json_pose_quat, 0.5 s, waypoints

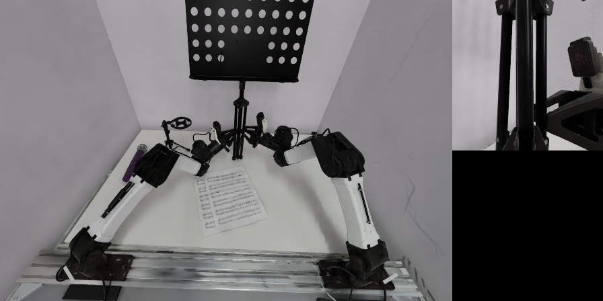R 522 -70 190, 49 86 14, -87 48 5, 26. L 520 -27 180, 49 -75 44, -85 -53 5, 13. Camera -178 1 665, 76 1 -65, 3 -100 1
{"right": {"position": [0.522, -0.070, 0.190], "rotation": [0.642, -0.318, 0.575, 0.395], "gripper": 0.026}, "left": {"position": [0.520, -0.027, 0.180], "rotation": [0.425, 0.474, -0.238, 0.733], "gripper": 0.013}}

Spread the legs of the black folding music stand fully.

{"right": {"position": [0.526, -0.071, 0.183], "rotation": [0.637, -0.313, 0.589, 0.386], "gripper": 0.020}, "left": {"gripper": 0.000}}
